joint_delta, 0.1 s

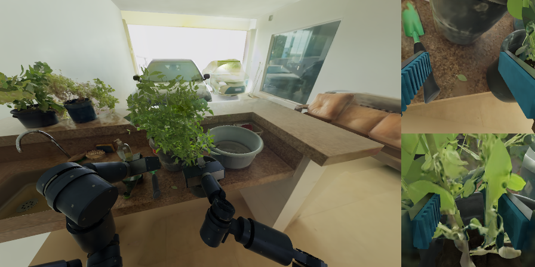R joints 132 -113 24 73 -32 -67 -118, 626 20 178, 93 28 -26, 29 -96 1, 40. L joints -117 -119 146 -132 36 127 -40, 534 200 229, 75 -18 -64, 4 -95 31, 56. Torso joints 556. Base. Camera 144 0 618, 86 -1 -51, -1 -100 0

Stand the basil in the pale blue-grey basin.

R500500500500500500500460 L500500500500500500500499 B500500500
